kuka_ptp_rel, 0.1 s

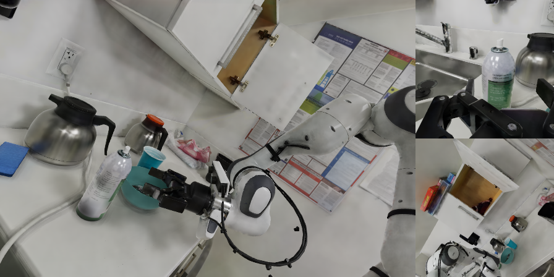R joints -10 25 37 -146 145 116 -5, 450 391 148, 52 85 -9, 86 -52 0, 87. Camera 68 667 380, 70 -70 -14, -53 -65 54

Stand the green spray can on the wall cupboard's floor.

PTP_REL {A1 0.32, A2 1.39, A3 -0.25, A4 1.05, A5 -0.31, A6 0.13, A7 -0.50}
GRIP(87.1)
